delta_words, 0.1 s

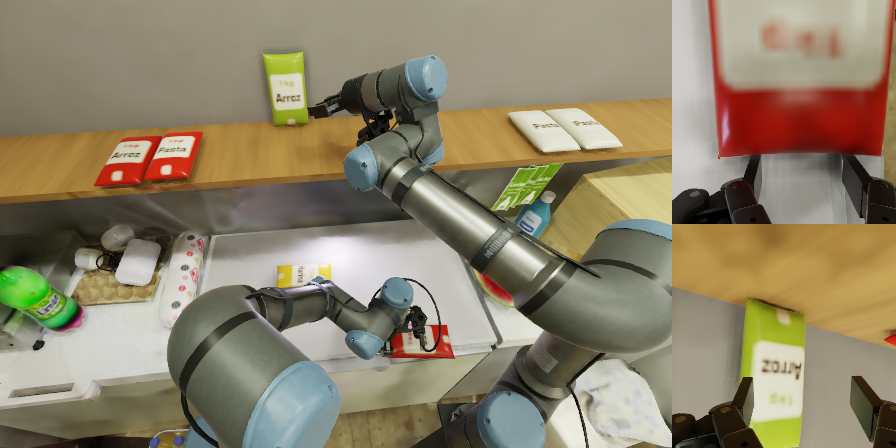R -39 377 727, -66 47 58, -66 0 -75, 66. L 141 947 356, 0 100 0, -1 0 -100, 57. Camera 973, 0 75 66, 100 0 0

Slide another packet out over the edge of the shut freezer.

R right 21 down 6 near 24 cw 2 tipright 6 close 1 L left 7 up 18 away 1 tipaway 0 open 1
